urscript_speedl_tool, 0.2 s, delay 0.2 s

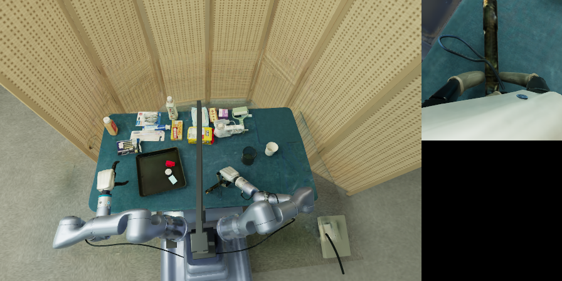R 84 1285 386, -42 86 -28, -55 1 84, 18, tips 3 98 116, -6 119 142, -16 79 90, -33 76 77, -52 81 74. L -464 1120 393, 46 61 64, -40 -51 76, 103, tips 3 53 158, 8 145 159, 23 70 97, 37 78 83, 50 83 70. Camera 1333, 1 88 47, 100 -2 0

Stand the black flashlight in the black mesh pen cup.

speedl(in_tool([-0.044, 0.013, -0.077, -0.02, -0.23, 0.03]), a=5) # right
rq_move(255) # right
set_thumb([0.000, 0.000, 0.000]) # right
set_index([0.000, 0.000, 0.000]) # right
set_middle([0.000, 0.000, 0.000]) # right
set_ring([0.000, 0.000, 0.000]) # right
set_little([0.000, 0.000, 0.000]) # right
speedl(in_tool([0.000, 0.000, 0.000, 0.00, 0.00, 0.00]), a=5) # left
rq_move(0) # left
set_thumb([0.000, 0.000, 0.000]) # left
set_index([0.000, 0.000, 0.000]) # left
set_middle([0.000, 0.000, 0.000]) # left
set_ring([0.000, 0.000, 0.000]) # left
set_little([0.000, 0.000, 0.000]) # left
